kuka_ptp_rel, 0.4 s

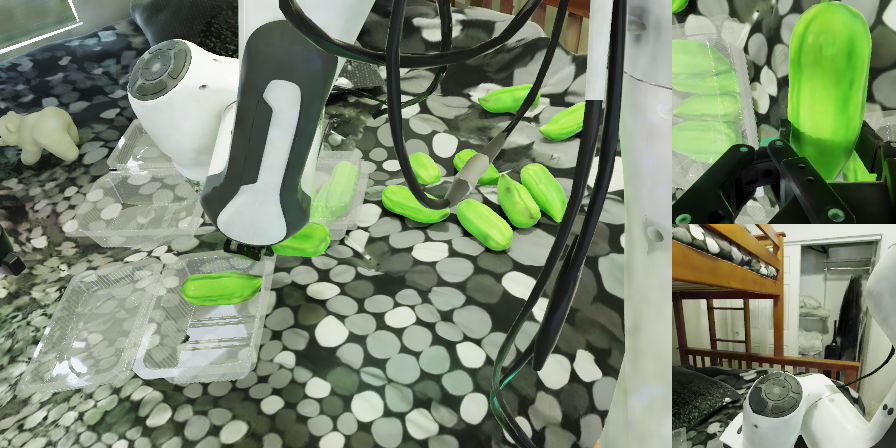R joints 72 15 -20 -135 -38 155 7, 358 404 140, 35 -7 -93, -92 17 -36, 49. Camera -250 176 724, 72 16 -67, 13 -99 -10

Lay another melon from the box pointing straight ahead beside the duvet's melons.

PTP_REL {A1 -8.18, A2 -1.58, A3 1.64, A4 -1.33, A5 12.28, A6 -0.49, A7 -12.80}
GRIP(8.6)
